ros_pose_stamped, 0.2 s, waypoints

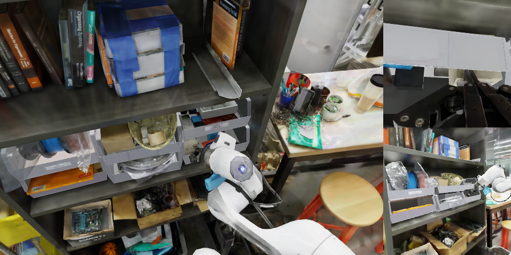R 492 -162 470, 73 13 -67, -17 98 0, 0. Camera -108 35 1329, 63 -18 -75, -28 -96 0
pose: {position: {x: 0.4924, y: -0.1623, z: 0.4700}, orientation: {x: -0.080, y: 0.911, z: 0.036, w: 0.402}}
gripper: {position: 0.0000}

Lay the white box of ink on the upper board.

pose: {position: {x: 0.5013, y: -0.1640, z: 0.4700}, orientation: {x: -0.080, y: 0.910, z: 0.038, w: 0.406}}
